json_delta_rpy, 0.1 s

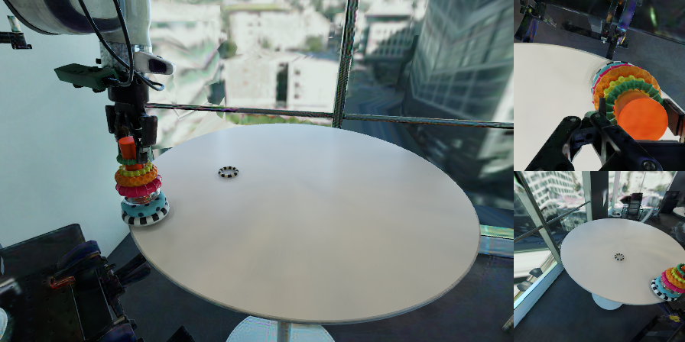R 332 132 155, -18 -5 -98, -29 96 1, 62. Camera 213 -453 415, 54 69 -48, 79 -61 0

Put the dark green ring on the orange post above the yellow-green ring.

{"arm": {"position": {"x": 0.1, "y": 0.0, "z": -1.8}, "grip": 0.24}}
